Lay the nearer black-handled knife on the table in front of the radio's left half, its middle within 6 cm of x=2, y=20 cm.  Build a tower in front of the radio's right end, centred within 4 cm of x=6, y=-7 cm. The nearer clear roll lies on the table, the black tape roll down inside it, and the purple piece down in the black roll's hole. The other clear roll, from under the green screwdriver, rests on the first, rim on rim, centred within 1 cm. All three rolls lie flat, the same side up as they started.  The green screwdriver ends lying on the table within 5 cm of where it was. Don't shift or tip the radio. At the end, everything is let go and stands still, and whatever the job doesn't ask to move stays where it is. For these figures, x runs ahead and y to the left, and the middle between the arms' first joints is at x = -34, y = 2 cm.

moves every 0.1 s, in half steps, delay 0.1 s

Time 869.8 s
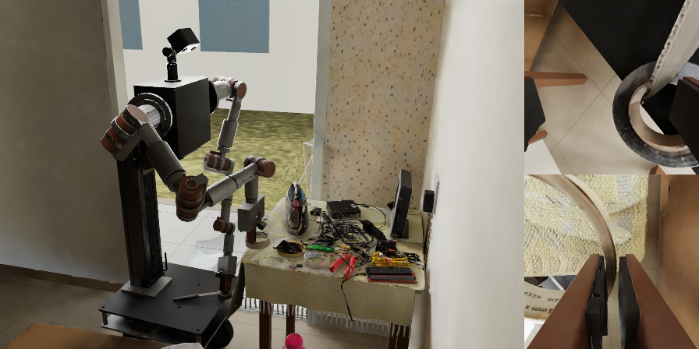C520 R490701628500600500463500407007e444641568 L457815720492581442460550577072e459686799

L500504500
hold
L502502499
L501504502
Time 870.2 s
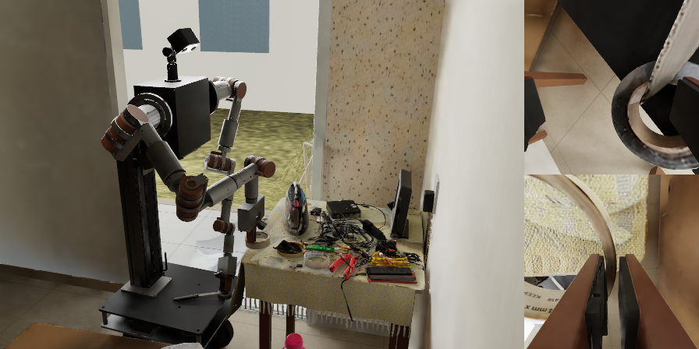C520 R490701628500600500463500407007e444641568 L457815720492581442460550577072e460686798

hold
L500500500
L500500500500500500500
hold
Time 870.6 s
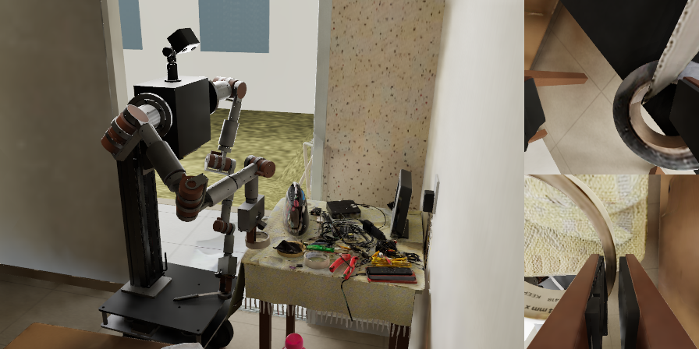C520 R490701628500600500463500407007e444641568 L457815720492581442459550576072e460686798

hold
hold
hold
hold
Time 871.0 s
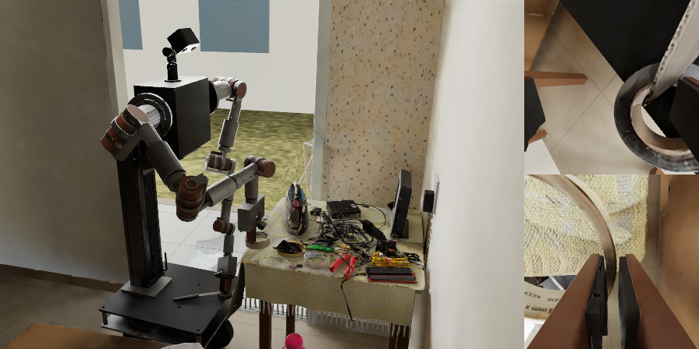C520 R490701628500600500463500407007e444641568 L457815720492581442459550576072e460686798

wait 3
L501494502
L501490504
L501492504500504494500
L501494502499510485500
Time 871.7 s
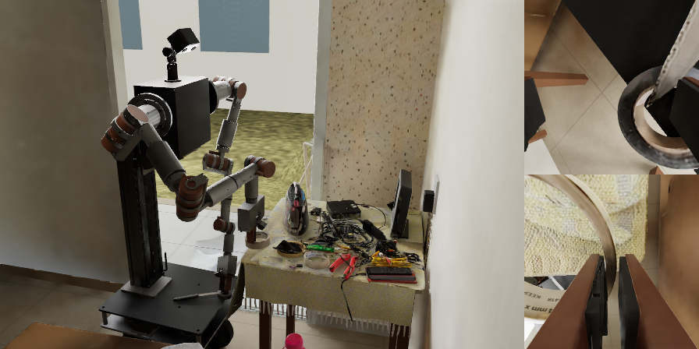C520 R490701628500600500463500407007e444641568 L457813720492581442460550576072e456686800

L501496502497512482500
L501498502498516477500
L501500502500518477500
L503498501498516477500
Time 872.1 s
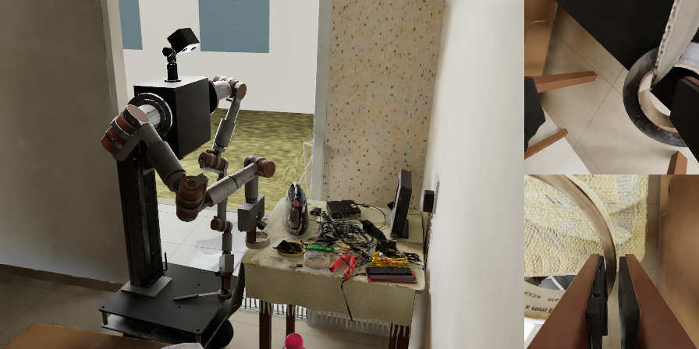C520 R490701628500600500463500407007e444641568 L458813721498581441477557579072e450685801

L501500502500508487500
hold
hold
hold
